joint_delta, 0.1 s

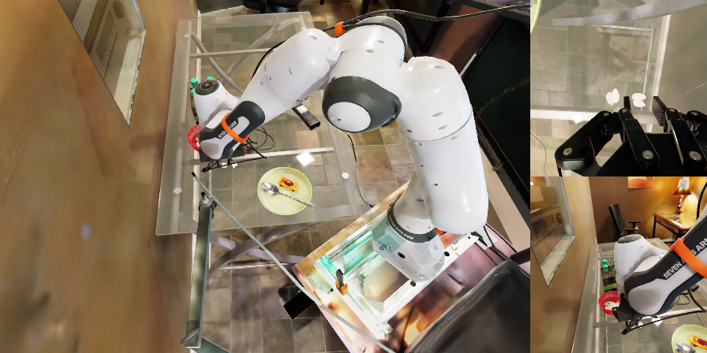R joints 42 35 -12 -111 10 145 49, 534 314 26, -1 0 -100, 41 91 0, 34. Camera -49 527 898, 44 -29 -85, -56 -83 0

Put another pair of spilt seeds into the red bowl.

R512505488502508502548499
